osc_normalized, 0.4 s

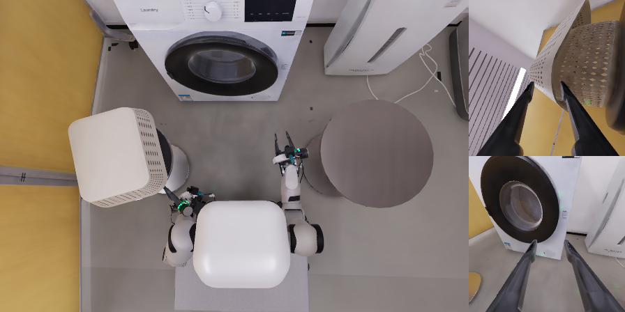R 351 -152 531, 98 19 -2, 19 -98 2, 41. L 141 295 532, 68 44 59, 29 57 -77, 41. Camera 138 -8 1503, 13 4 -99, 0 -100 -4

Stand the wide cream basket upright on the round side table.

[0.000, 0.000, 0.000, 0.000, 0.000, 0.000, -1.00, 0.110, 0.067, 0.115, 0.150, -0.104, -0.024, -1.00]
